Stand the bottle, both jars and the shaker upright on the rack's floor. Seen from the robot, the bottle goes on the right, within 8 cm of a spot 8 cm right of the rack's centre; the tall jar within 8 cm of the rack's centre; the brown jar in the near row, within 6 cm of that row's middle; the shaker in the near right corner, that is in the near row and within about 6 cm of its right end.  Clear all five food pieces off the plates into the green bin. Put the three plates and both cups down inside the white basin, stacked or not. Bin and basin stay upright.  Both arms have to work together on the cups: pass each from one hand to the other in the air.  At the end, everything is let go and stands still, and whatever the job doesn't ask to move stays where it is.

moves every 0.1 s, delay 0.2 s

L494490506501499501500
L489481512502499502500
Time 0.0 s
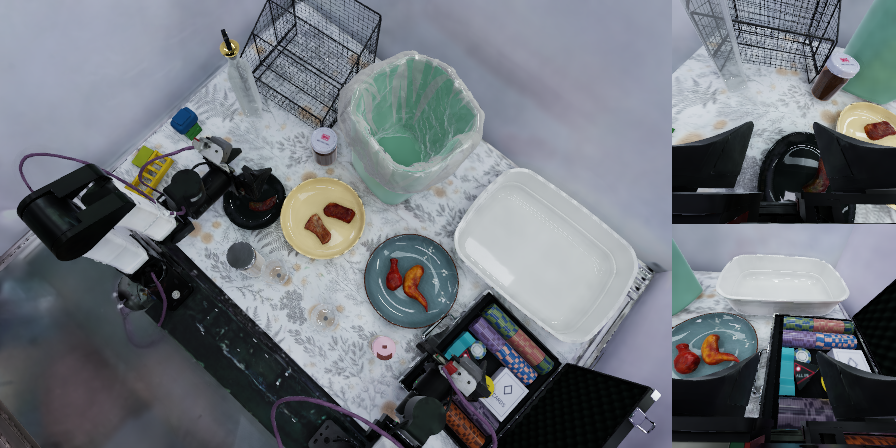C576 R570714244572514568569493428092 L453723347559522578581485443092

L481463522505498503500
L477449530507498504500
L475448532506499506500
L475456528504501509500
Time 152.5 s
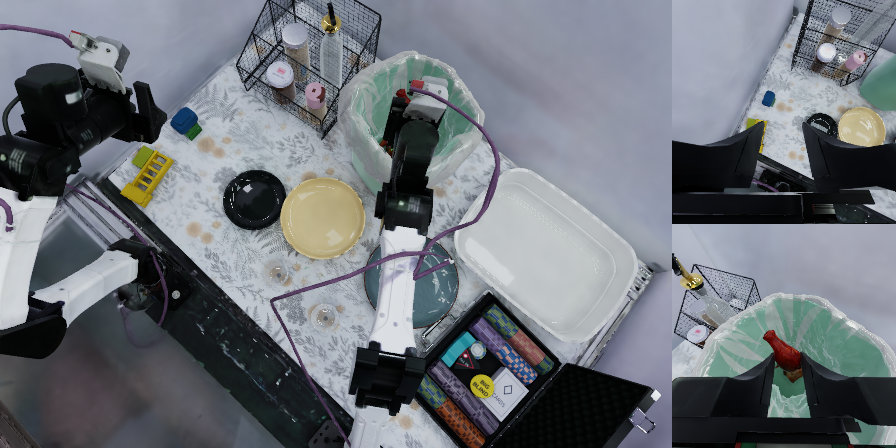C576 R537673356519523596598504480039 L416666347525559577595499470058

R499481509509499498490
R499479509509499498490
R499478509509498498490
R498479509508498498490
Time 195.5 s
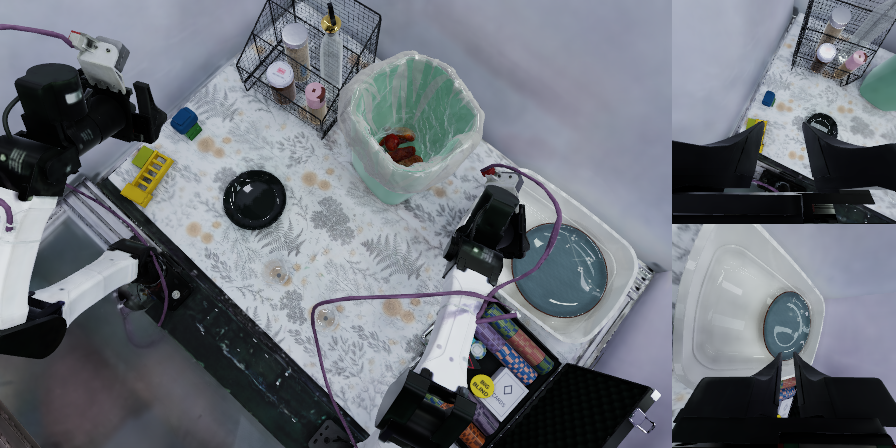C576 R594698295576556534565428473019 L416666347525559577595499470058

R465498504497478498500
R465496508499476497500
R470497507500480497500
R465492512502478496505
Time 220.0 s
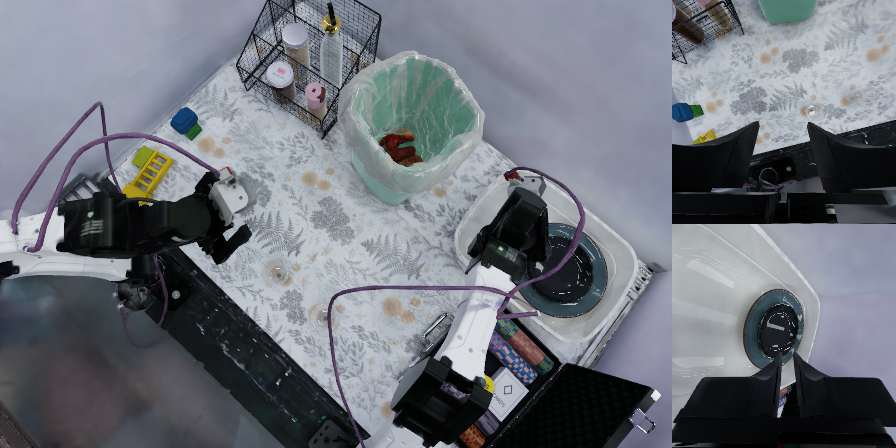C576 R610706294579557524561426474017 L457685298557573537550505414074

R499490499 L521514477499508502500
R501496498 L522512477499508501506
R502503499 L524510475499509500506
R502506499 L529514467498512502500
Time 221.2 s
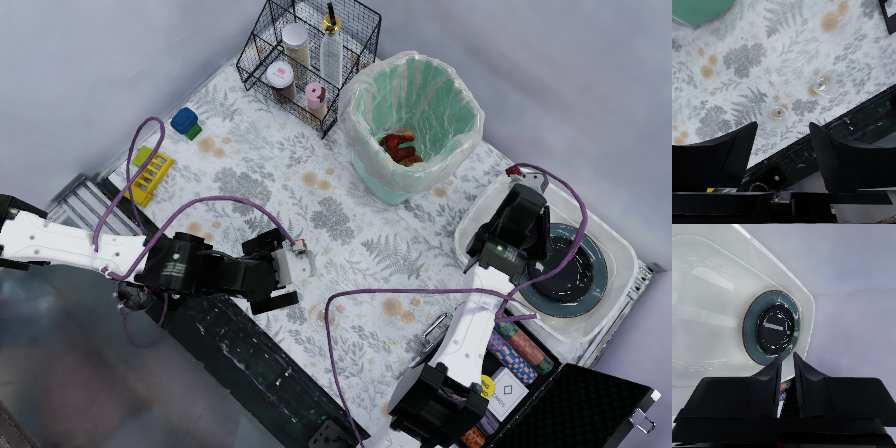C576 R608700294580555524560426471017 L476699275557581515520503402081

R500505501 L527504470498513500500
R500504501 L525506470498513500500
R500504501 L524505471498513499500
R501504501 L528505468498515499500
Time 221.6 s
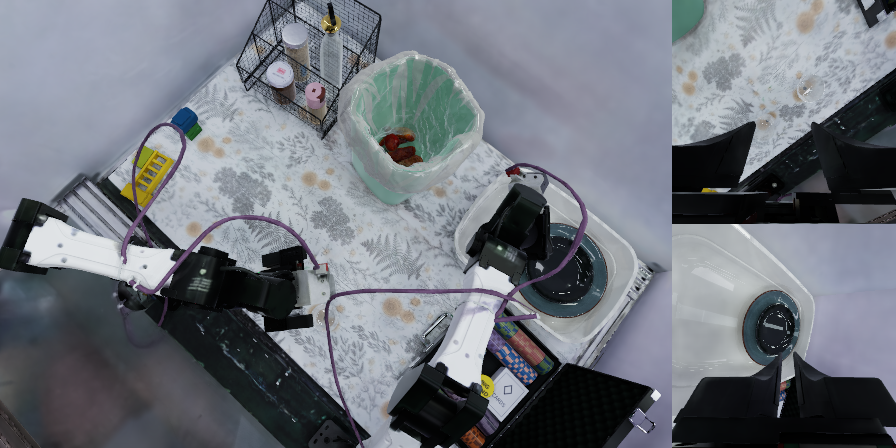C576 R608700294580555524560426471017 L484702266556583506509502400086

R500504501 L525506471498513499500
R500503501 L519508479498510499500
L515508485499507498500
L514508488499506498500
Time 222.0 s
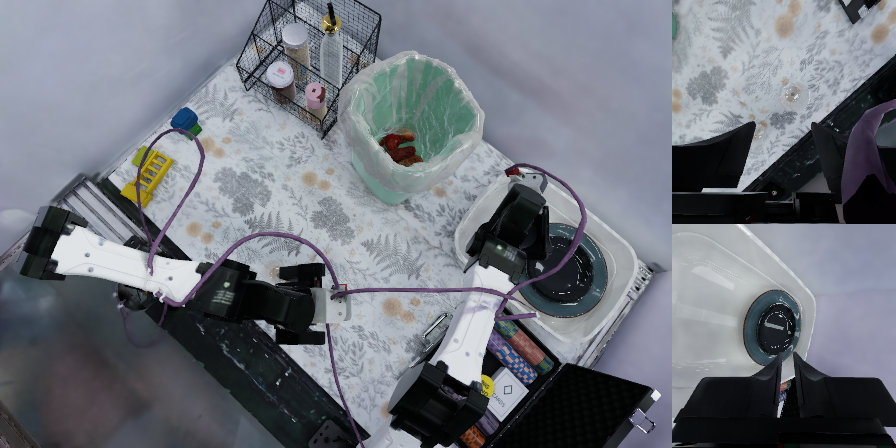C576 R608702294580556524560426471017 L490706259555584499499500400086

L512509489500505498500
L510509490500505499500
L508508491500504499500
L506509491500504499500
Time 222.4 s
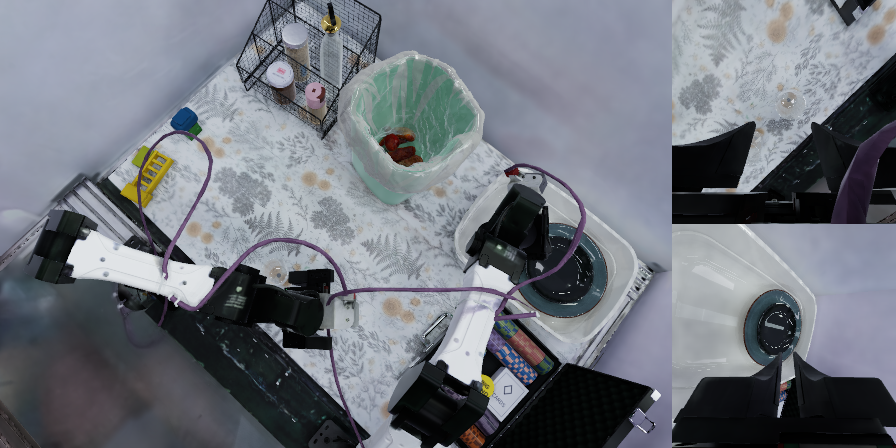C576 R608702294580556524560426471017 L493709258555583497496500400086

L505510492500504500500
L504511492500504500500
L502511493500504501500
L500509494500503501500
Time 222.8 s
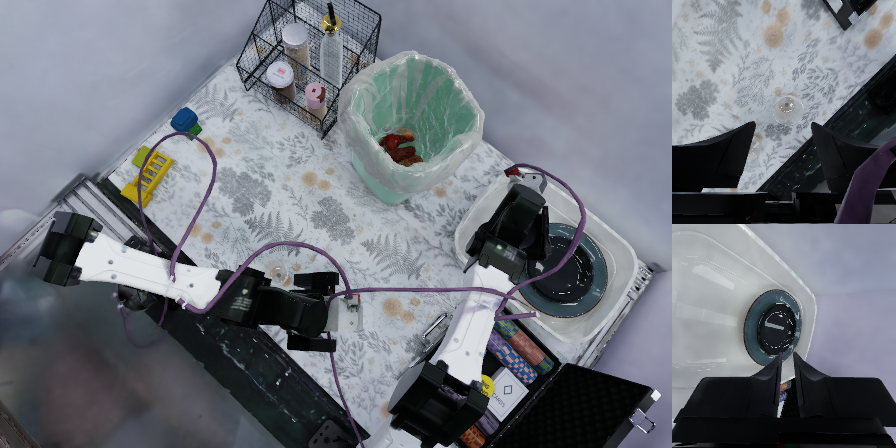C576 R608702294580556524560426471017 L495710257556582496495499400086

L499507495501503501500
L498507496501503501500
L497507496501503502500
L497507496501503502500
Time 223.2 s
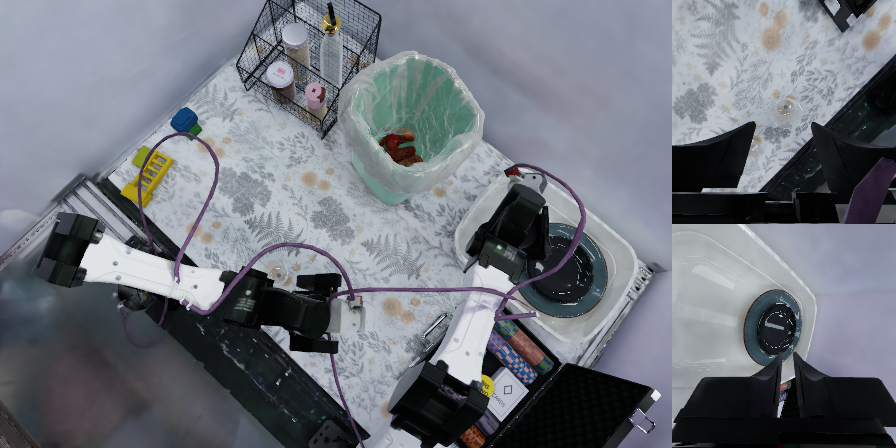C576 R608702294580556524560426471017 L496711256557582495494499400086

L497507496501502502500
L497505498
L498503499
hold
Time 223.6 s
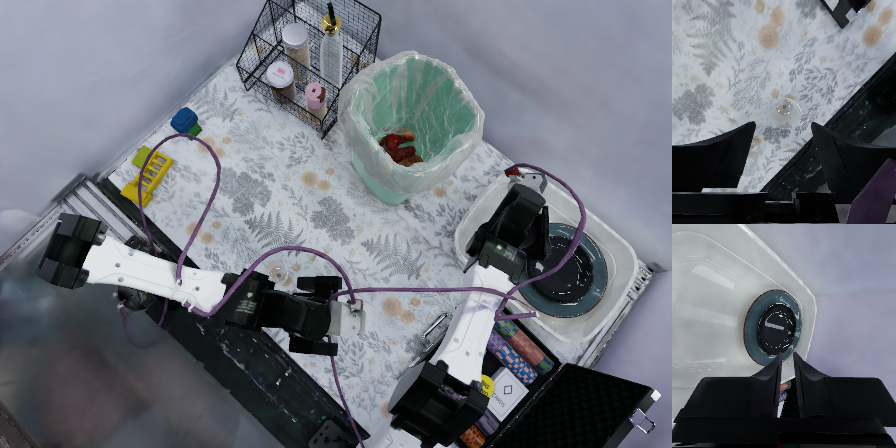C576 R608702294580555524560426471017 L496713255556583495492499400086

hold
hold
L505511500
L510522499
L511529499
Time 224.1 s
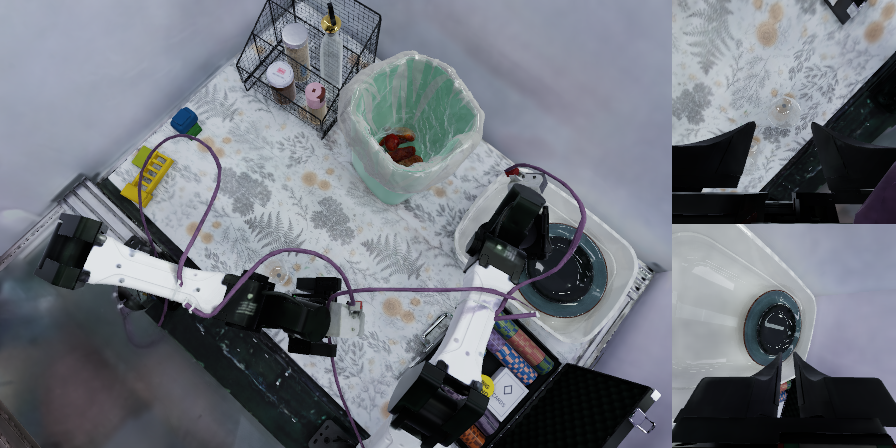C576 R608702294580555524560426471017 L496713255556583495492499400086

L511530499
L510521499
L510512499499500497500
L509506500499500496500
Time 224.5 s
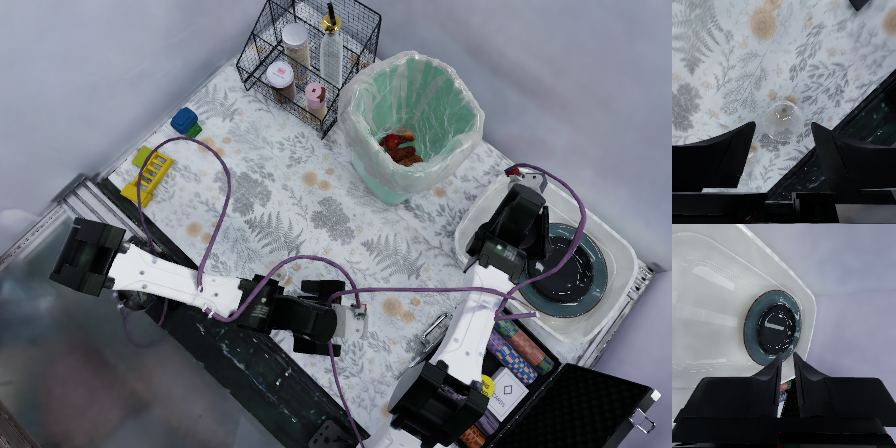C576 R608702294580555524560426471017 L497723255553585496492500400086

L506504500499500497500
R496499498503500504500 L505502501
R492498497506500508500 L504500501
R485497495510501514507 L503500501
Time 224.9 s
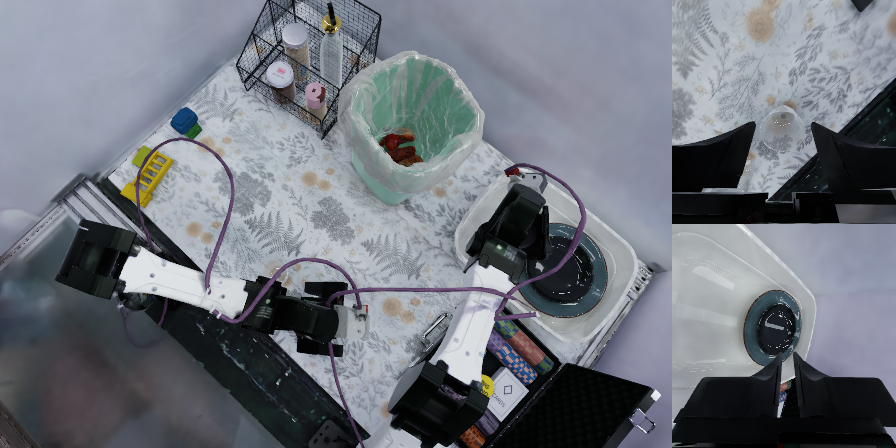C576 R608702294580555524561426471017 L499725254555583495491500400086

R479495491514502519507 L502500502
R476490487517504522509 L501500502
R474486486519504524505
R471488486519505525507 L500500501500500500461
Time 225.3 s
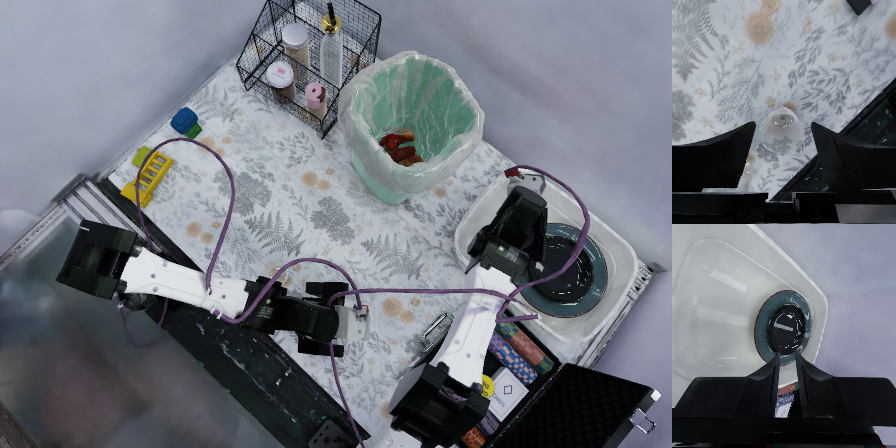C576 R605703295572563530570437466025 L499725254556583494491499400086

R468495486518504527500 L500500501500500500461
R466502486517503528507 L500500501500500500472
R465505486516503529505 L499499501500500501490
R466503486516503529507 L499499501500499501490
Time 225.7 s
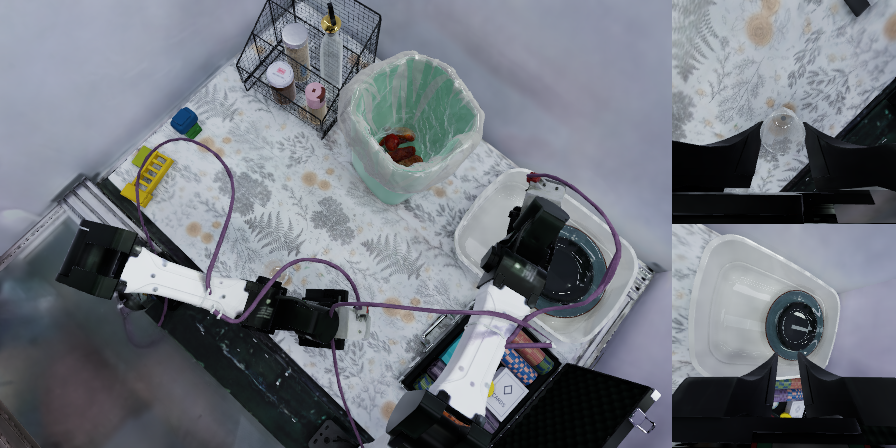C576 R600698292560569540578459453032 L499725254556583494491499400058

R466498488517503529500 L499498500500500501490
R465497489517503528507 L499486500499499500490
R464496489517503528505 L499473501
R464495490518503528507 L503464505493496497490
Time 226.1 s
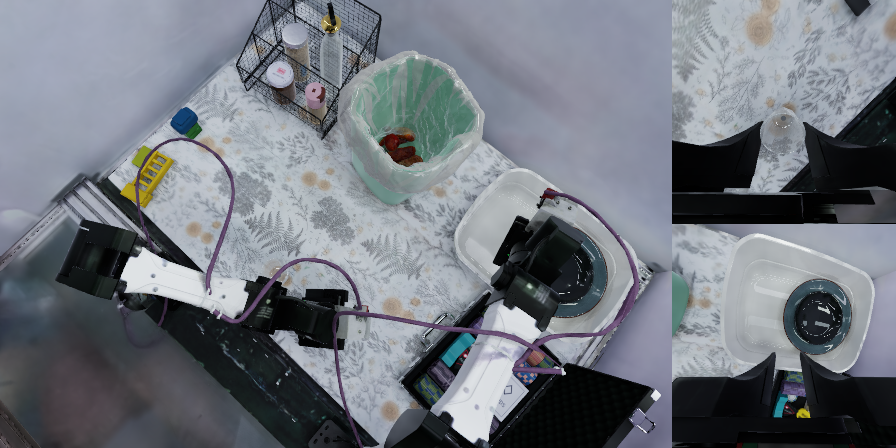C576 R594698289545574550583486447040 L499725254556583494491499400058

R465495491518503528505 L508455508487492493490
R466493493519503528507 L513453513481488488490
R468490495520502527505 L516453514477485485490
R468489496521502527507 L517459512476484483490
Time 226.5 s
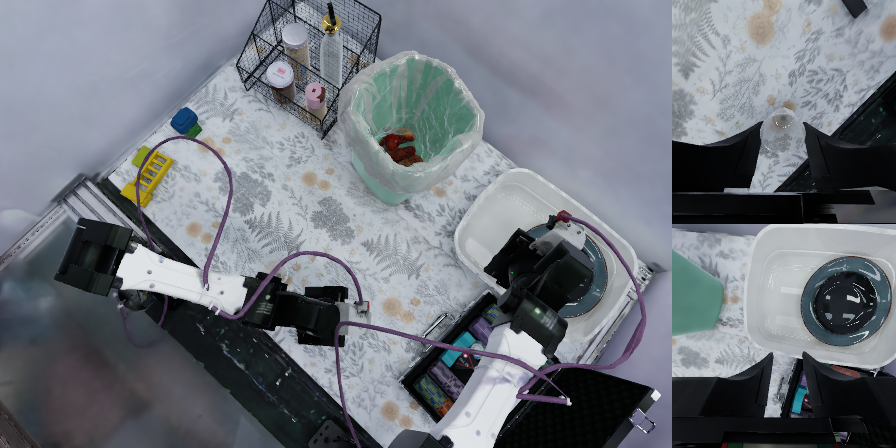C576 R587698285529576559581513443048 L500721256556582491495493400058

R468487497521502526505 L517465509475484483490
R468486497521502526507 L518467507474485483490
R468485498521501526500 L521463508473485482490
R469485498521501526507 L523458509473485480490
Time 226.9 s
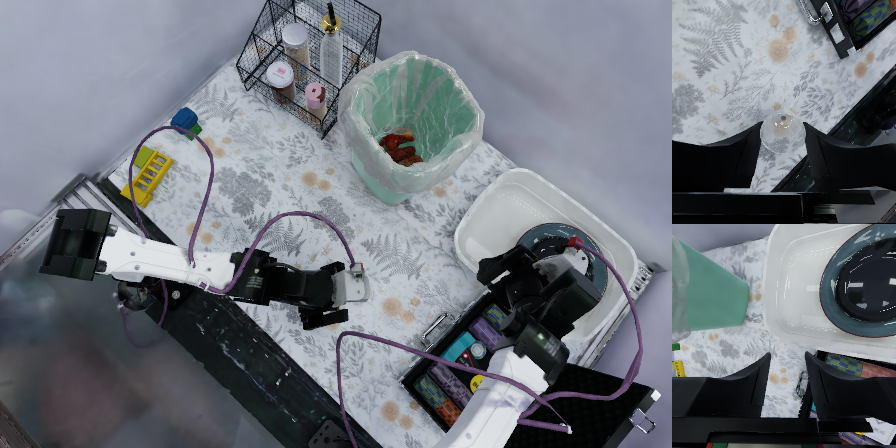C576 R580697282515570570573540444056 L502716262566574486509474404058

R470485498521501526505 L524455509473485479490
R470484497521501526507 L523454509474485478490
R470483497522501526505 L523454509474485478490
R470482496522501526507 L523453510474485478490
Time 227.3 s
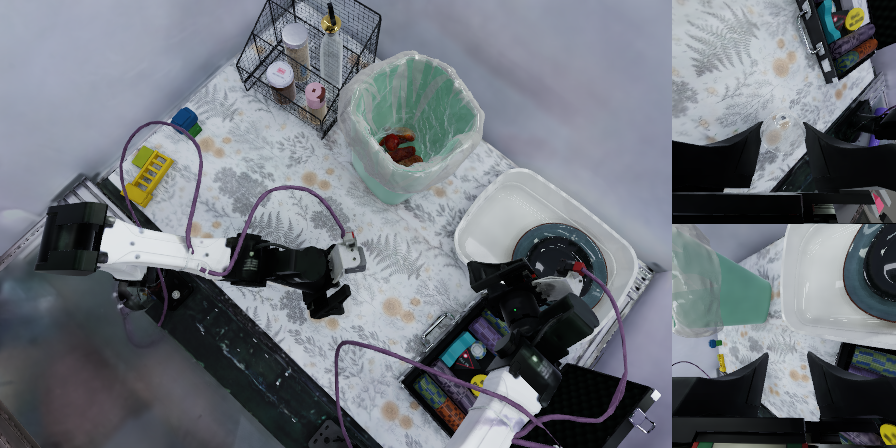C576 R574697280504560580559564450063 L506713266576562482519453414059

R471481496522500525505 L523451511473485478490
R472479496522500525507 L523450512474484478490
R473478496522500525505 L522450512474485477490
R473478495522500525507 L521451513474485478490
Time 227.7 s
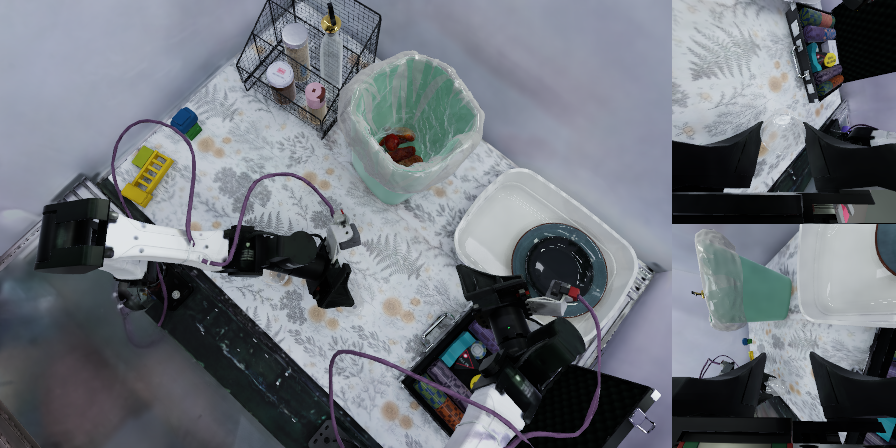C576 R567696278495545589540583461071 L510709270586549483524433429059

R473478493522500524500 L520453514474484478490
R474477493522500524507 L520455516474484479490
R475476492522500523505 L520460517474484479490
R471475496520500520506 L519465519475484481490
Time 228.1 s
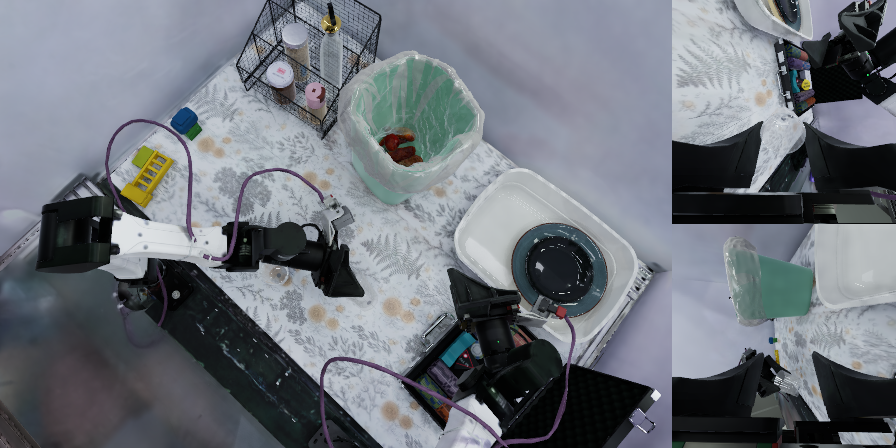C576 R560695276490527596517595475079 L514701273594532487521416449059

R468477500517499516500 L517467519478485483490
R468482503514499513500 L514467518481486484490
R475487505510498510500 L511468515486489486490
R487493503506500507500 L510470515486489486490
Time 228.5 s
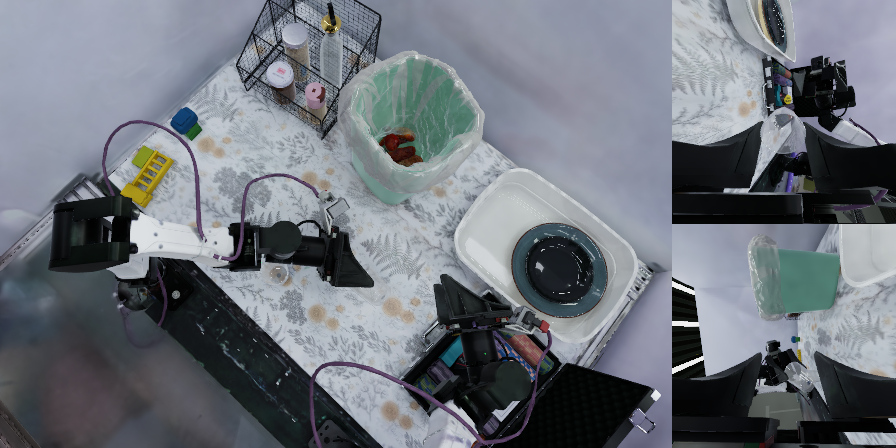C576 R552690275488509599502600491084 L519698276598520494517406469059

R497498501502501505500 L510473516485489487490
R498503499500501504500 L510475516484489487490
R497506499499501504500 L507478514487491489490
R497507499498501504500 L506477513489491489490
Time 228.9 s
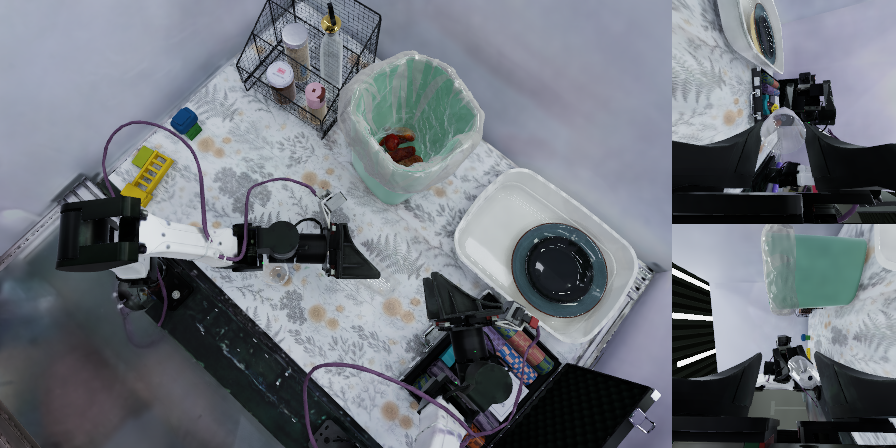C576 R549686276487502599499600498084 L521695279599512500512402481059

R497507499498500504500 L505476512489492489490
R498505500498500503500 L506476512489491489490
R498504501 L506478511488491490490
R499503500 L506478511489492490490
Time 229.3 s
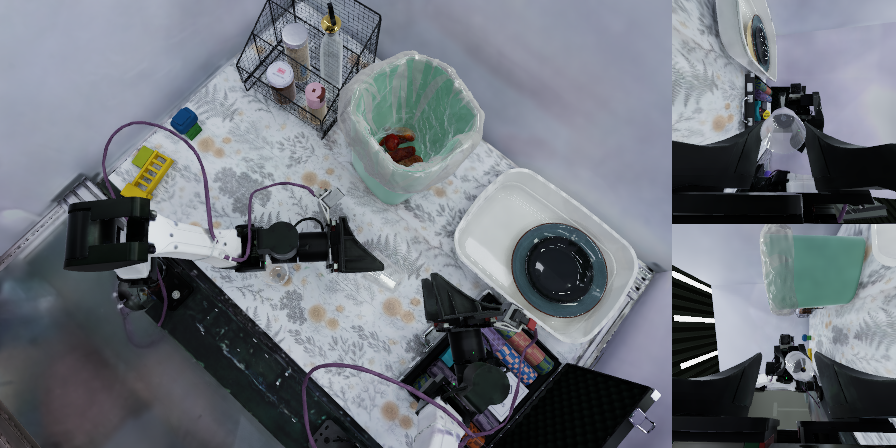C576 R549687276488503599497600497084 L522693281600507506507401490059

R499503500 L505478509491494491490
R500502500 L504479507494495491490
R500502500 L503480505496497492490
L503480504497497493490
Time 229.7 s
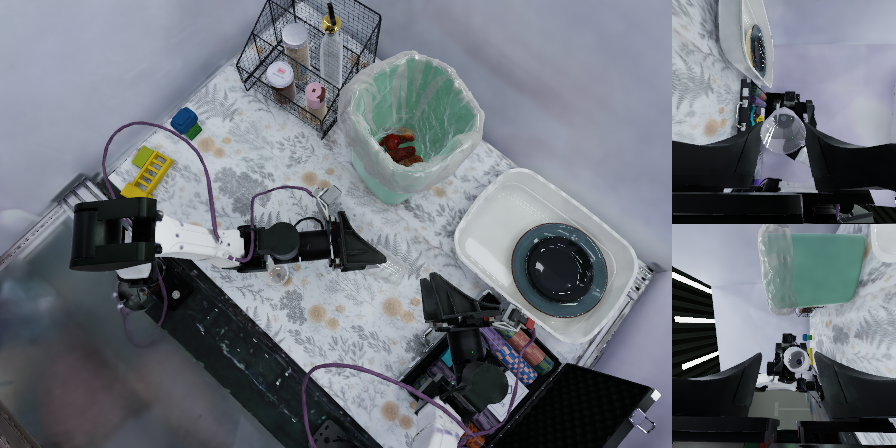C576 R548687276488503599496600497084 L523692284599505511505400498059

L503481503497498493490
L503482503498498494490
L503483502498498494490
L503486501499499495490
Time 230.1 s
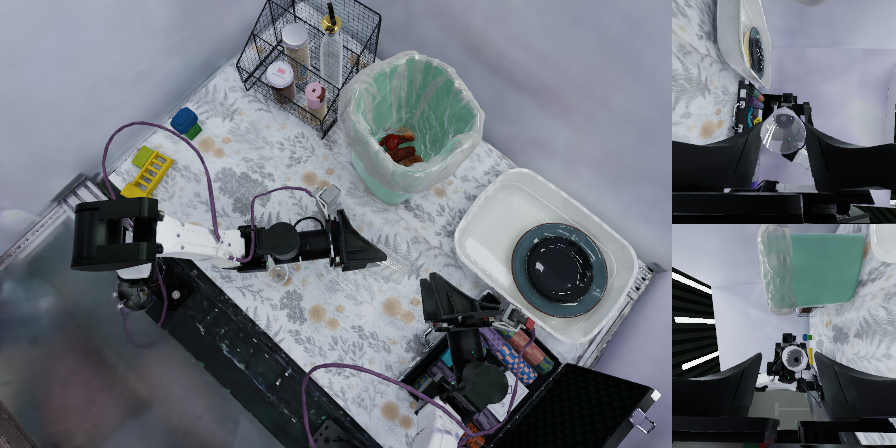C576 R548688276488503599496600496084 L523691284599503512503400499059

L502488500500500496490
L502491499
L501496499
hold
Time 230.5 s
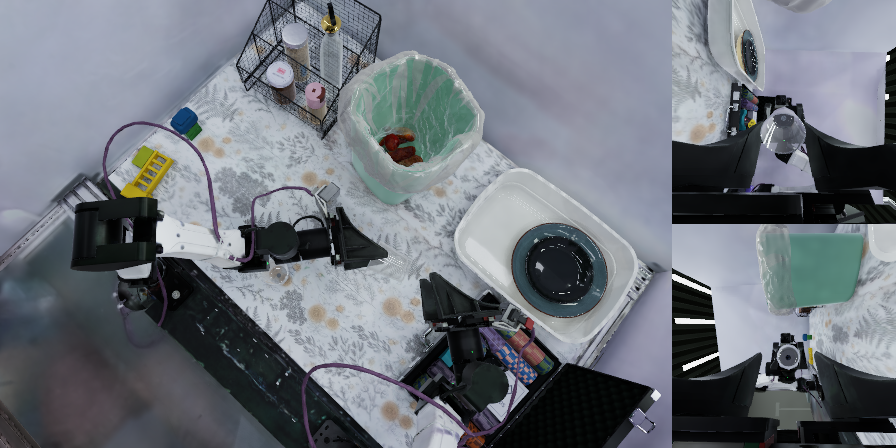C576 R548688276488504599495600496084 L524688285599499514499400500059

hold
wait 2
R495497504
R489495508
R482495511
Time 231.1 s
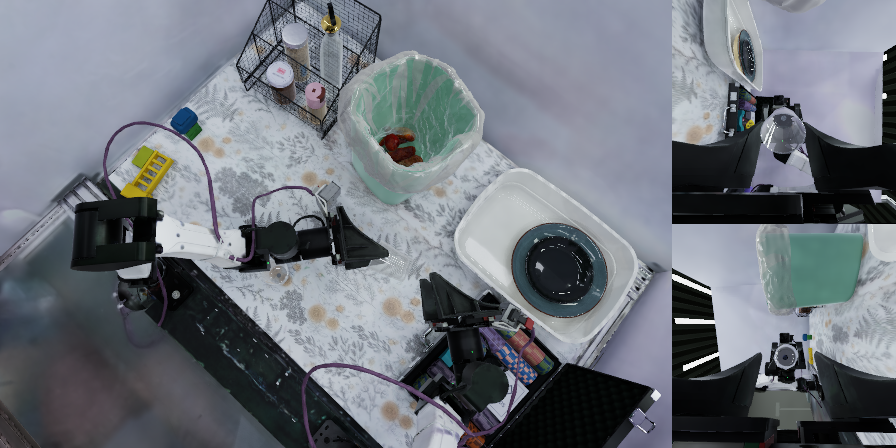C576 R548688276488504599495600496084 L524687285599498514498400500059

R479494511
R486493506501501498500
R489492505502502497500
R492492505502503497500
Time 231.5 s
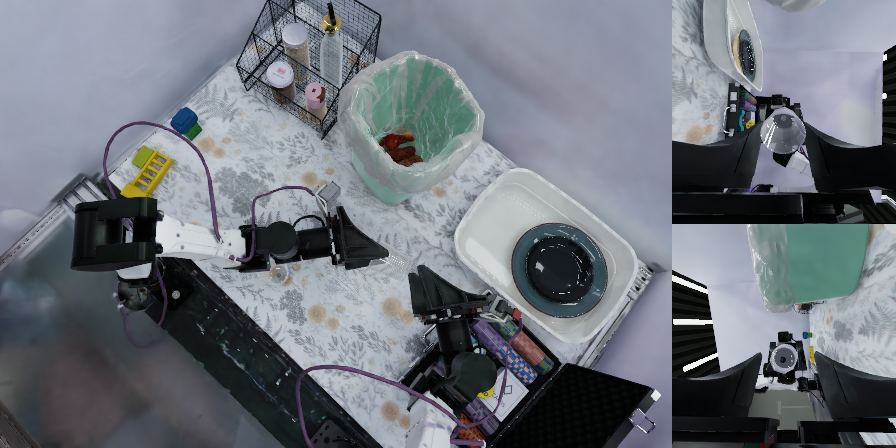C576 R541689280485505599493600494084 L524687285599498514498400500059

R490493505502502497500
R489493504502501497500
R494492502503501497500
R495492502503502497500
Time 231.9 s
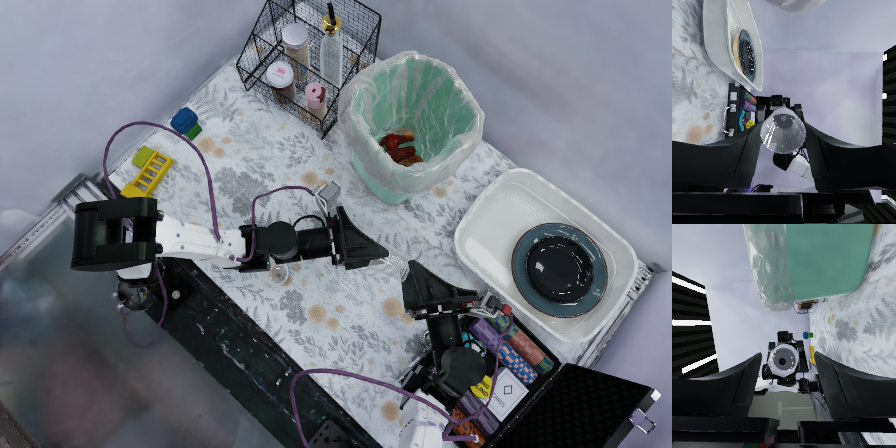C576 R538689281486506599493600493084 L524687285599498514498400500059

R495492502503501497500
R492491502503501497500
R494490502503501496500
R495490501503501496500
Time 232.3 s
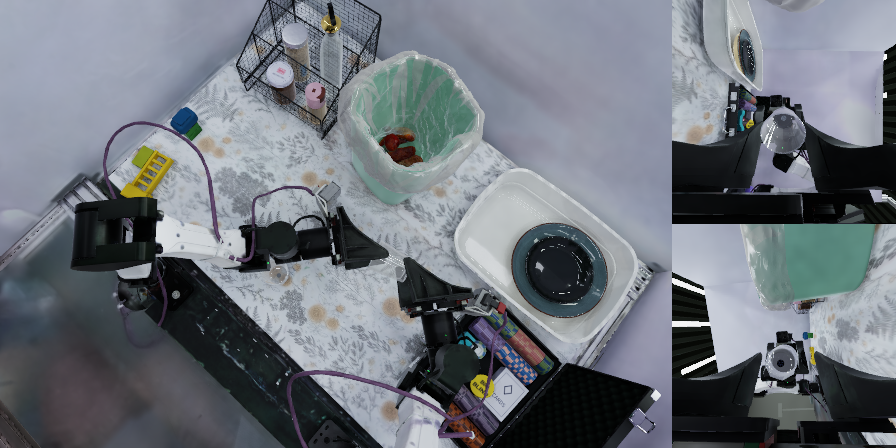C576 R537690282487506599493599493084 L524687285599498513498400500059

R497490500503501496500
R498491499503501497500
R499491499503500497500
R499491499503500497500
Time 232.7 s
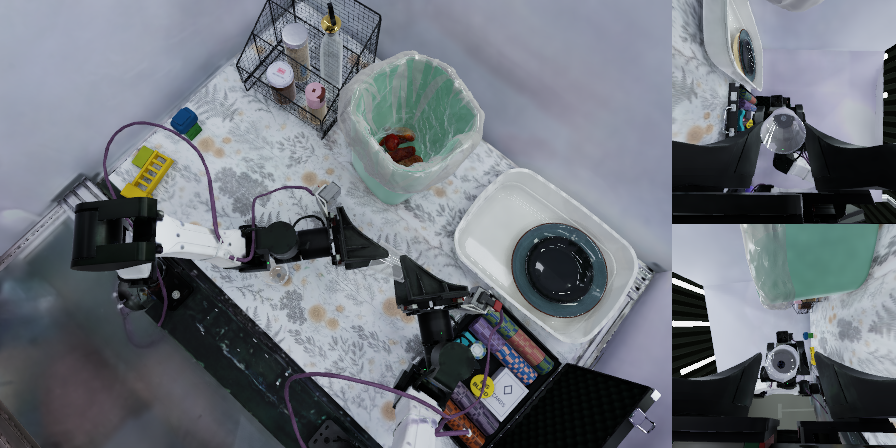C576 R536689283488506599493600493084 L524687285599498513498400500059

R499491499503500496500
R499491499503500496500
R499491499503500497500
R499493499502500497460
R499497500501500498460
